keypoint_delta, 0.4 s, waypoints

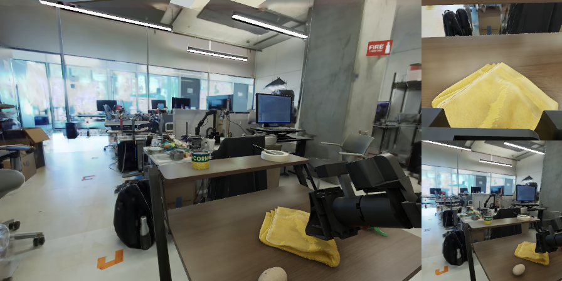R 269 293 410, -30 52 80, 94 0 35, 38. Camera 342, 1 18 98, 100 -3 0

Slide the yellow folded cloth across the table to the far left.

R499534502498504498507504500
